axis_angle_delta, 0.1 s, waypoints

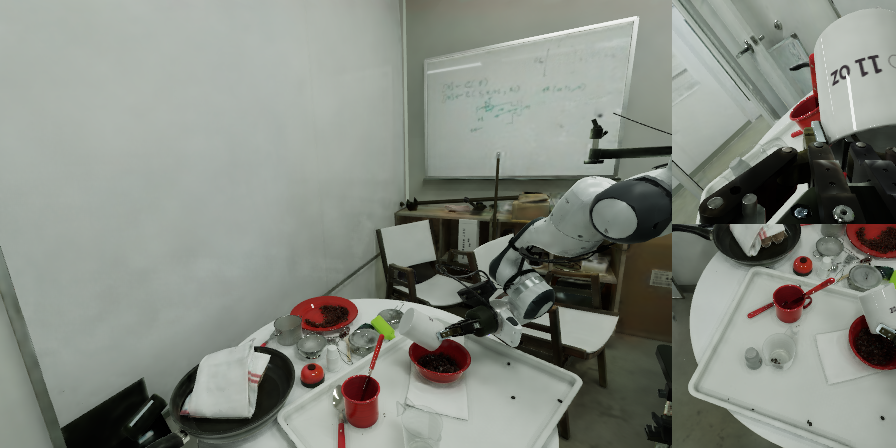R 612 -202 137, 56 83 -2, 67 -46 -59, 8. Camera 396 561 647, 55 -80 -24, -83 -55 -6

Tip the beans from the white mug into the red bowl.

position: -7.8 0.8 1.0; rotation: -0.55 0.41 0.73 14.5; gripper: 0.0
